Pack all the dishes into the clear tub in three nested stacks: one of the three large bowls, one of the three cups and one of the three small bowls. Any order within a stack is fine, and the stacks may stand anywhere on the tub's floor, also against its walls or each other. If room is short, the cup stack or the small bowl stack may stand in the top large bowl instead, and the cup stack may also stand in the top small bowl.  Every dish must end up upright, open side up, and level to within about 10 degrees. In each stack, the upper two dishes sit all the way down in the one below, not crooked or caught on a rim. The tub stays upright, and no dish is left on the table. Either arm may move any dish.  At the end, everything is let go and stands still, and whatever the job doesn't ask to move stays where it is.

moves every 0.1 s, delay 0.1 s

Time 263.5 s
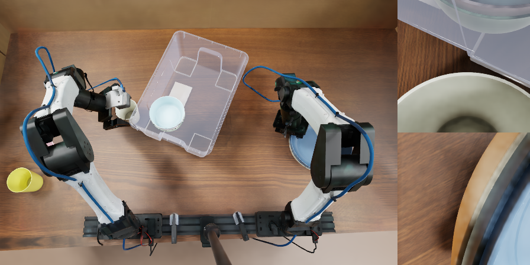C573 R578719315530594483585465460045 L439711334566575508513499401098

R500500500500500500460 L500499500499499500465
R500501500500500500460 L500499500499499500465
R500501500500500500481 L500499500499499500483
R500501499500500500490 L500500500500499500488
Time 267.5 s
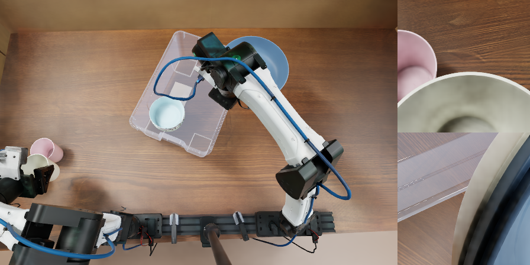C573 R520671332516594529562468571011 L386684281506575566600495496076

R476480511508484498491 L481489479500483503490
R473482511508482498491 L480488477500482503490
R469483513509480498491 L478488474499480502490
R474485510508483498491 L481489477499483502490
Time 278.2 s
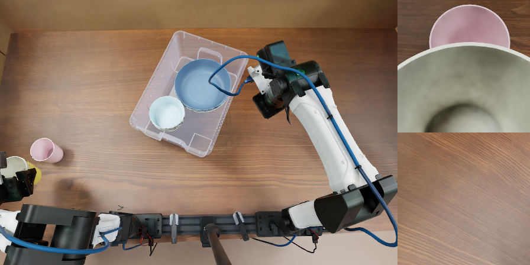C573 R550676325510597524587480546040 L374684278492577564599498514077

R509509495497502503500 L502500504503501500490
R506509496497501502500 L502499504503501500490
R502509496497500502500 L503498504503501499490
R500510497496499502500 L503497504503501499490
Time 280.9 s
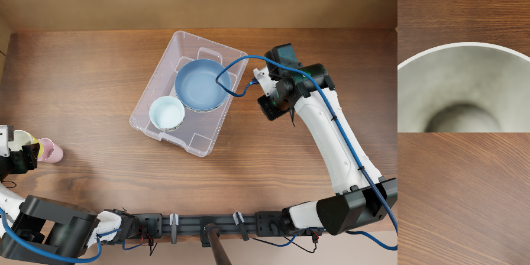C573 R552678324508597522588483545040 L372685299491572569600505508077

L499543505495494492490
L498543499496495494490
L499537496496496495490
L500531496497496495490
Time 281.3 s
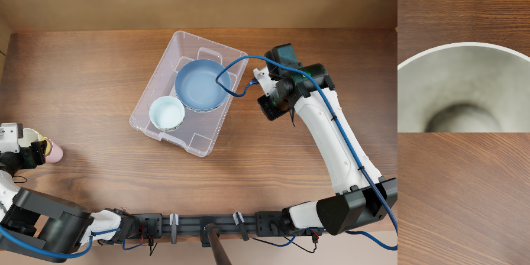C573 R552678324508597522588483545040 L373697301493573568600501510077

L498526497497497497490
L498525497497497496490
L499526496497497496490
L498520496497497496505
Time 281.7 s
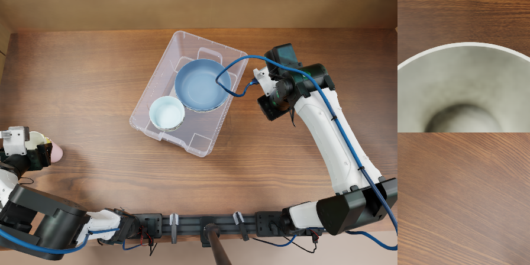C573 R552678324508597522588483545040 L372702301492573568599501510077

L499515496497497496500
L498511497498497497518
L498511497498497497518
L498514497497497496511
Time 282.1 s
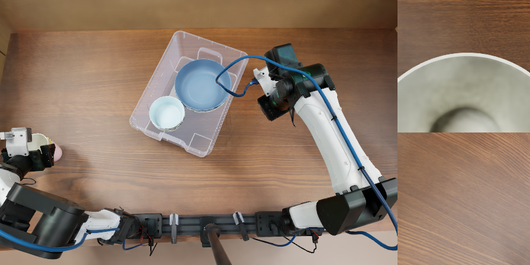C573 R552678324508597522588483545040 L372703301492573568599501510093

L499517497497497496500
L499520497497497496500
L500518496497497496500
L500518497497497496500
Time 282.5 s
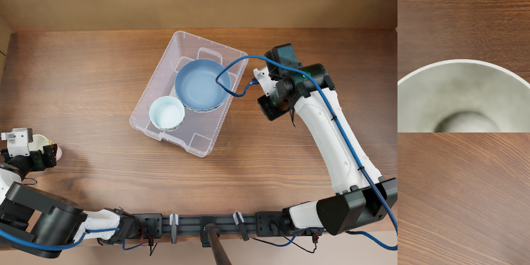C573 R552678324508597522588483545040 L372705301492573568599501511094

L499518497497497496500
L500520497497497496500
L501519497497498496500
L501515497497498496500
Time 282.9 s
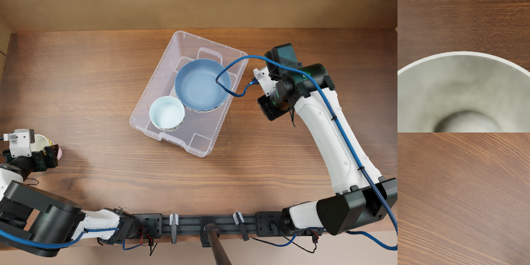C573 R552678324508597522588483545040 L372708302492573568599501511094

L500512497497498496500
L500511497497498496500
L500511497497498496500
L499511497497498496500
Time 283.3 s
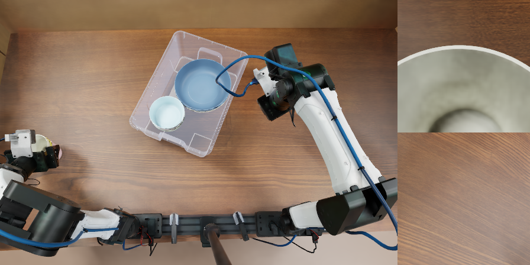C573 R552678324508597522588483545040 L372709301492573568599500511094

L499508497498498497500
L498504498498498499500
L498501498
L498500499
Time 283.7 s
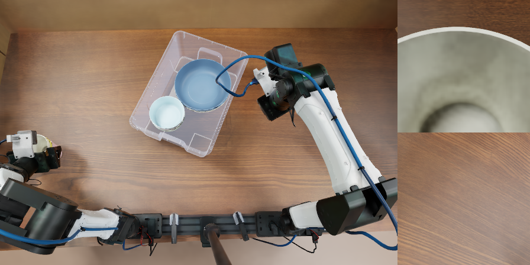C573 R552678324508597522588483545040 L372711301493575566599498512094

hold
hold
hold
L499499500500500500468
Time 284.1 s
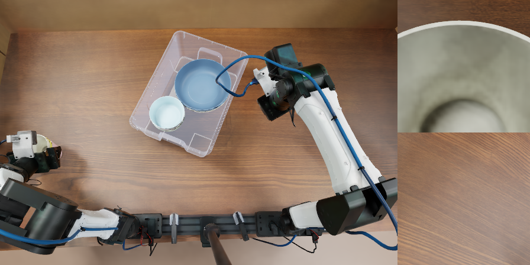C573 R552678324508597522588483545040 L372711301493575566599498513094

L499499500500500500468
L499499501501500500485
L499500501501500500487
L499485501501501500487
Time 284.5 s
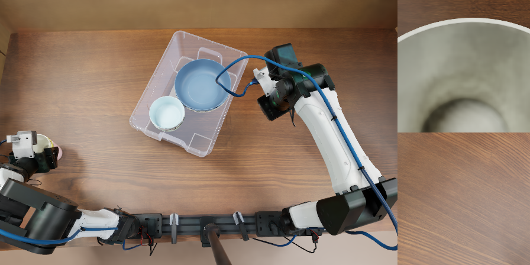C573 R552678324508597522588483545040 L372711301493575566599498513076

L499471501501501500487
L496449502502507503490
L493430504504513506490
L493417507506519510490
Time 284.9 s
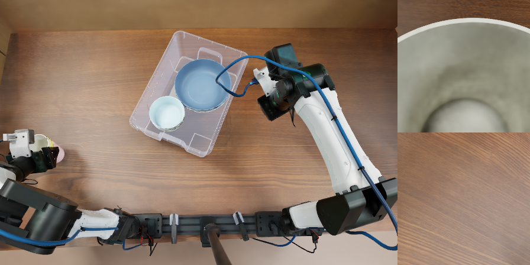C573 R552678324508597522588483545040 L375703299504579561599488509076

L496414508508522512490
L510422509509524511490
L522432510509524510490
L532453511508522508490
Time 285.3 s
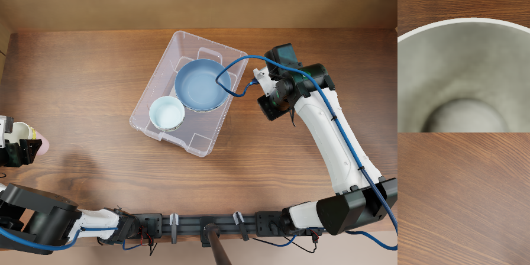C573 R552678324508597522588483545040 L377680300512578562599491492076

L537466513507521507490
L542472512507519506490
L528475509507513507490
L529477509508512507490
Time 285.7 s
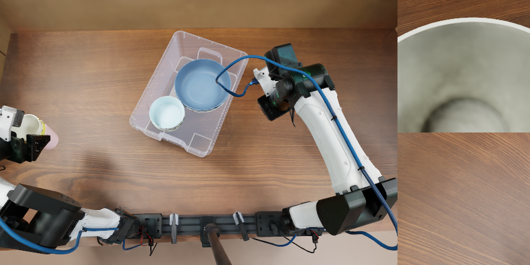C573 R552678324508597522588483545040 L389673303524577559595492471076

L536482508507513505490
L547486508506515503490
L537489505505512502490
L537492504504511501490
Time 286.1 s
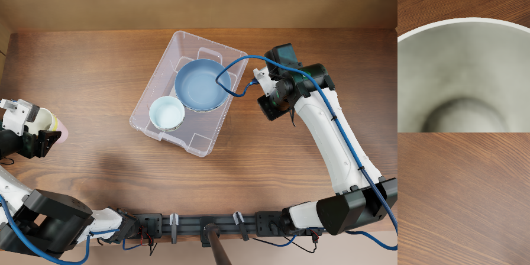C573 R552678324508597522588483545040 L399669306529577557591496459076

L540494505504512501490
L549494505504514500490
L536493503504511501490
L536493502504510500490
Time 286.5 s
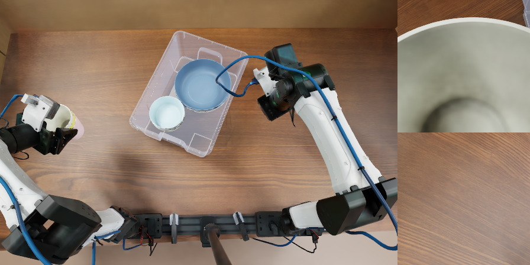C573 R552678324508597522588483545040 L411669308535576554585497448076

L541495503503511499490
L549495504503514499490
L536494501503509499490
L535495501503508499490
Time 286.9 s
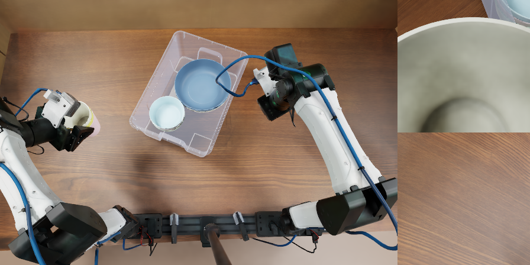C573 R552678324508597522588483545040 L423668310542576549577497437076

L539495502503509499490
L547495504503512499490
L533495501502508499490
L532496501502508499490
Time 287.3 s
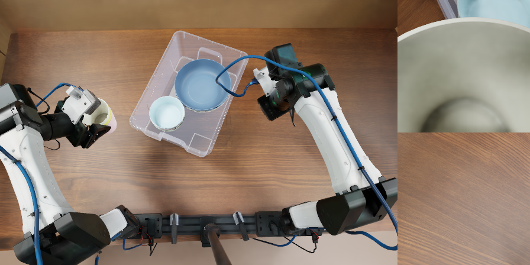C573 R552678324508597522588483545040 L435668311548576544569497428076

L536497502502509499490
L545497503502511499490
L532497500501507499490
L531497499501507499490
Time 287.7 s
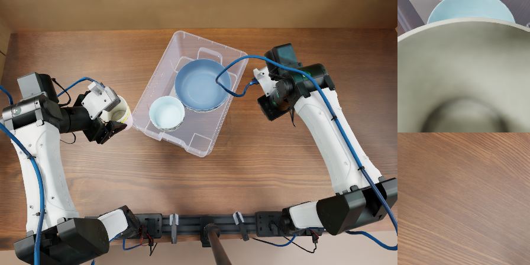C573 R552678324508597522588483545040 L446668313554575538560497420076

L534497500501508499490
L543496502502511499490
L530496500501507499490
L529497501501507499490
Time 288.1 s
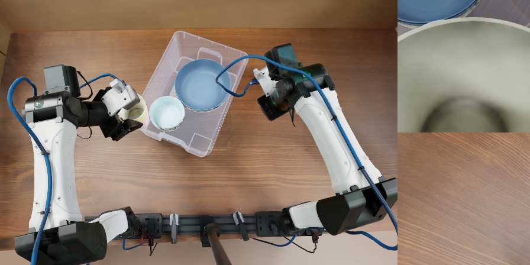C573 R552678324508597522588483545040 L458667314558575532551497414076

L533497504501509499490
L542496506501512499490
L529495506501508499490
L529493507503507499490
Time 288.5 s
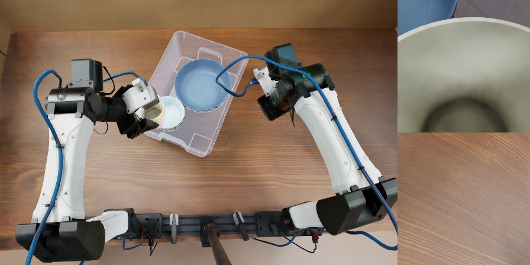C573 R552678324508597522588483545040 L469668315561576523540495408076

L533492509503508499490
L542492509503511499490
L529494507502508499490
L529494507502508499490
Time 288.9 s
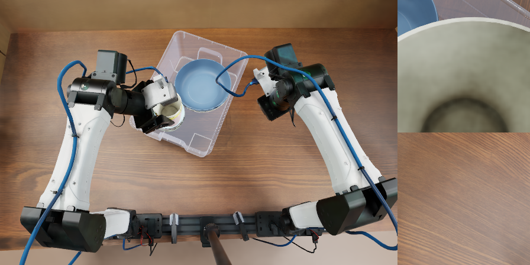C573 R552678324508597522588483545040 L479668317563576517531496405076

L533493508503509499490
L542493508503512498490
L530494506503508498490
L526496506503507498490
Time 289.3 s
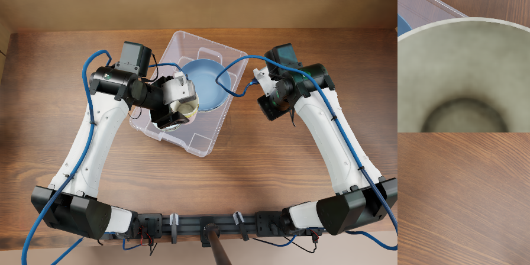C573 R552678324508597522588483545040 L491669319564576509519496402076

L524497505503507498490
L526499506503508498490
L522500505502507498490
L519498505503506498490
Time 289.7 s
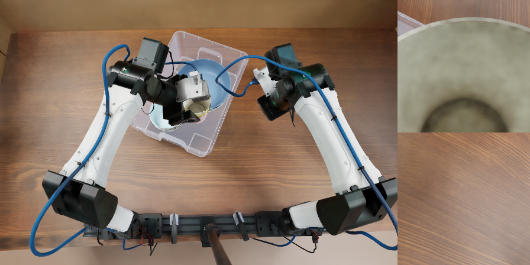C573 R552678324508597522588483545040 L498671320565576504512495401076

L514495504504505498490
L510496503504504498490
L506499503504503498490
L504502503504503498490
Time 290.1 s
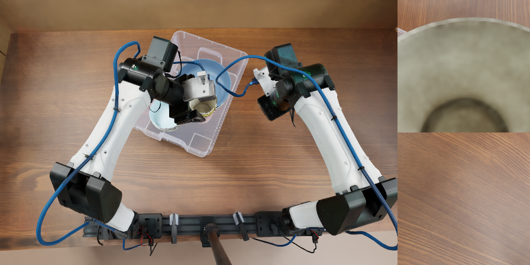C573 R552678324508597522588483545040 L501671321565576503510495401076

L503504501503503498490
L503508498501504498490
L502510497501504499490
L502508497501503499490
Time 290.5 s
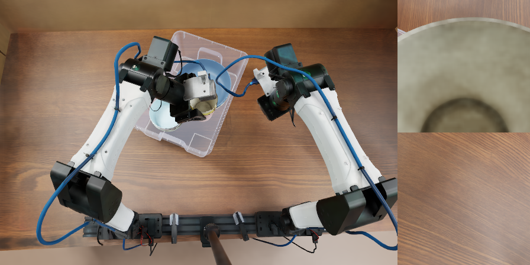C573 R552678324508597522588483545040 L501672322565576504509497400076

L502505497500503498490
L502503497500503498490
L502502497500503498490
L502502497
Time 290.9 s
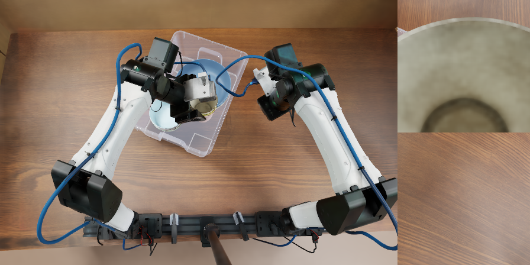C573 R552678324508597522588483545040 L501673322565576503508498400076

L502501497
L502501497
L501500498
hold
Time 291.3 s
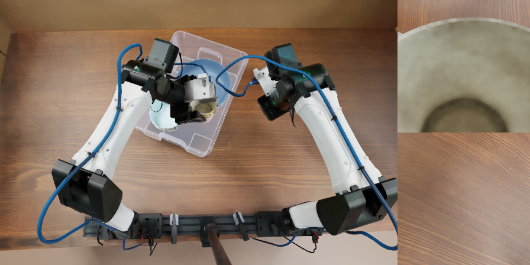C573 R552678324508597522588483545040 L502674321566575502506497400076

hold
hold
hold
hold
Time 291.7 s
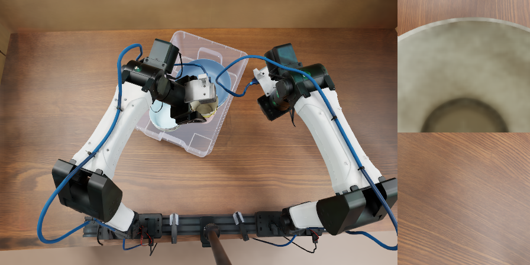C573 R552678324508597522588483545040 L502674321566575501505497400076

L498509497501504500490
L497519494501508500490
L497532494500515501490
L499538496501520500490
L498531498501516500490
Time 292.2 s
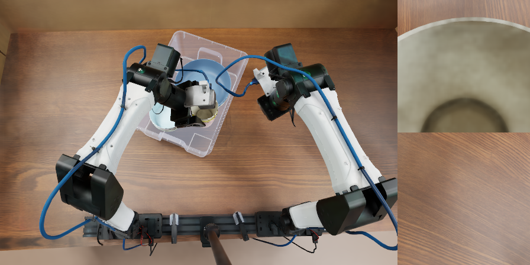C573 R552678324508597522588483545040 L502682319566575493493497400076

L497531498502517499490
L497532499502519499490
L497527499501516499490
L498530502502512499490
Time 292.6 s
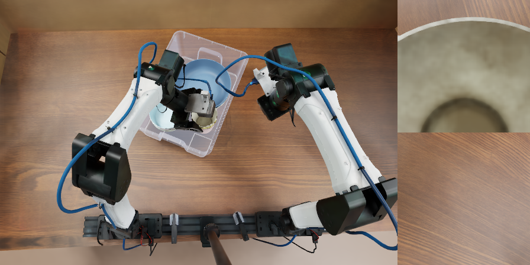C573 R552678324508597522588483545040 L502695318563575480475495403076

L498528504504509498490
L498525502502506499490
L497525499499503500490
L497521500
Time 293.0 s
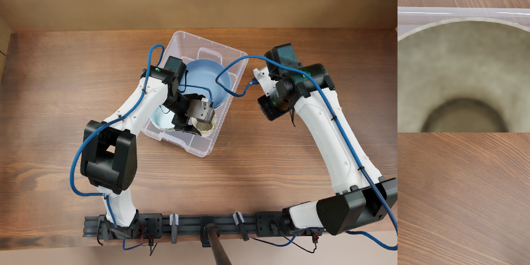C573 R552678324508597522588483545040 L502702318562575477467498405076

L497519500
L496519499
L496514499
L497508500
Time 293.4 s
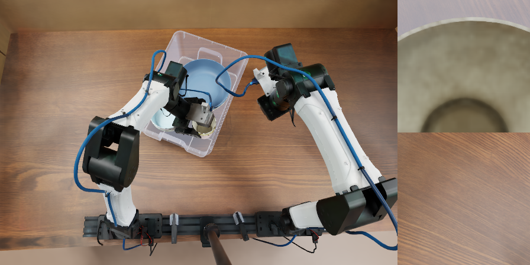C573 R552678324508597522588483545040 L502708318562575477467499406076

L497504501499499500515
L497504501499499500515
L497503501498499500511
L496503500
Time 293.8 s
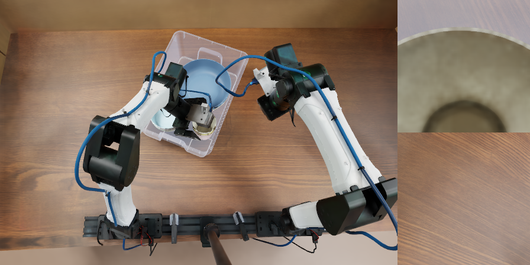C573 R552678324508597522588483545040 L502708318563574477467499406090

L491492503
L486479505
L480459512
L476445518505500499500
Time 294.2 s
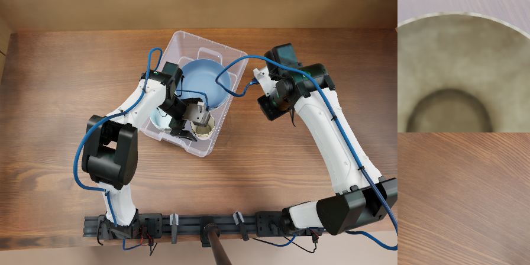C573 R552678324508597522588483545040 L497704317562574473468492405090

L472448517507493499500
L469457512508487499500
L464464504506481500500
L461468497504478501500
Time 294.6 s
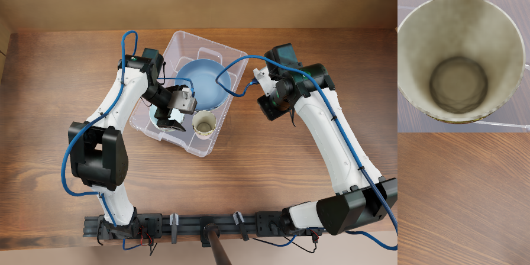C573 R552678324508597522588483545040 L487691321565574483479496402090

L460475495502476501500
L459480495500475501500
L459482495499475501500
L459482496500475501500
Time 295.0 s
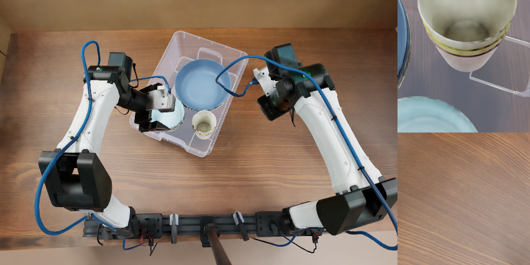C573 R552678324508597522588483545040 L472686320567574502505498400090

L459482496500475501500
L458483495500475501500
L458484495500475501500
L461486495500477501500
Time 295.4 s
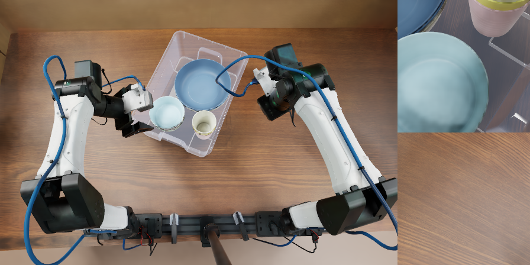C573 R552678324508597522588483545040 L458682319564574520531498405090

L473488496500483501500
L478490496500486501500
L480492496500487501500
L479492496500487502500
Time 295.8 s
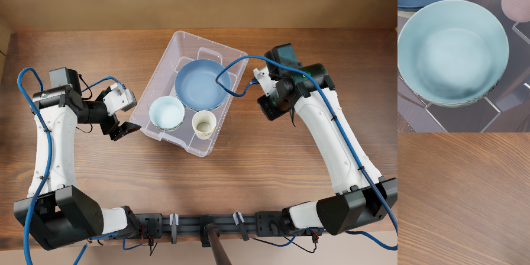C573 R552678324508597522588483545040 L449680319561574530547497412090

L483492497500489502500
L486493497500491502500
L488494497500493502500
L489495497501495502500
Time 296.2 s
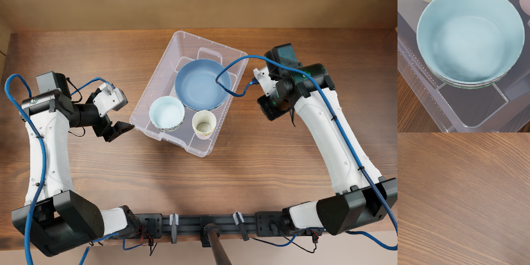C573 R552678324508597522588483545040 L445679319558574534554496416090

L489494497501496503500
L490494496501496503500
L490494496501496503500
L492494497501497503500
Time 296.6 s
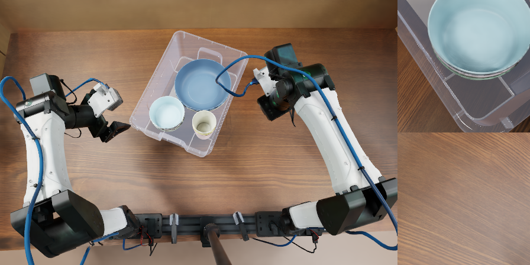C573 R552678324508597522588483545040 L442679318557574537558496418090

L495494497501499503500
L498494497501499503500
L498494497501499503500
L498494497501499503500
L498494497501499503500
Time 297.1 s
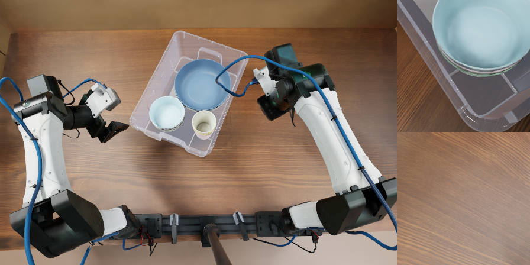C573 R552678324508597522588483545040 L441679318556574537558496419090

L498494498
L498495499
L498497500
L499498501
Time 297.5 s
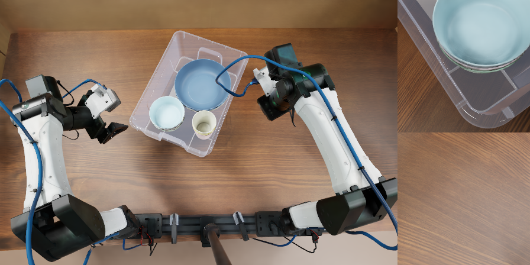C573 R552678324508597522588483545040 L441678317555575538559498419090

L499497502
L499497502
L500497502
hold
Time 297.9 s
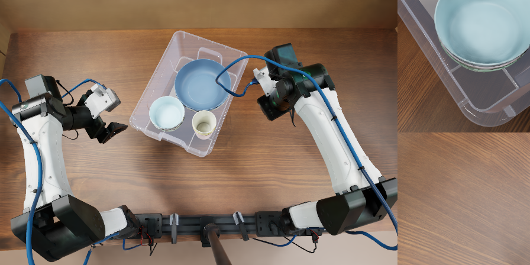C573 R552678324508597522588483545040 L440678318554575538559499419090

hold
hold
hold
hold
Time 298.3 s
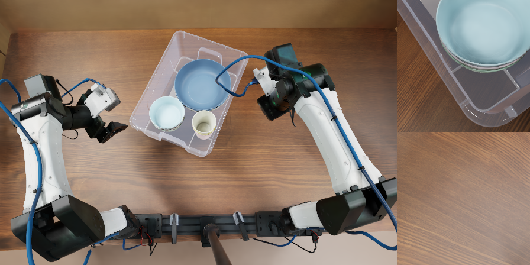C573 R552678324508597522588483545040 L440677318554575538559499419090

hold
hold
hold
hold
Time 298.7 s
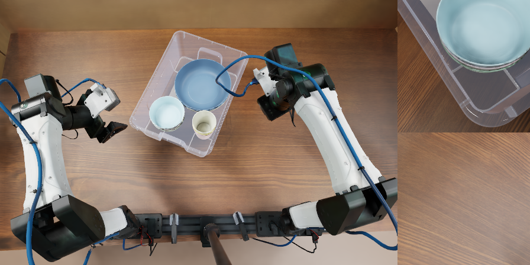C573 R552678324508597522588483545040 L440677318554575538559499419090

hold
hold
hold
hold
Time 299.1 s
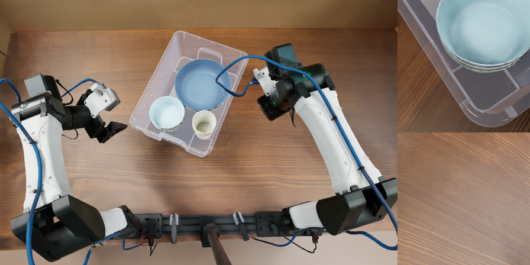C573 R552678324508597522588483545040 L440677318554575538559499419090

done
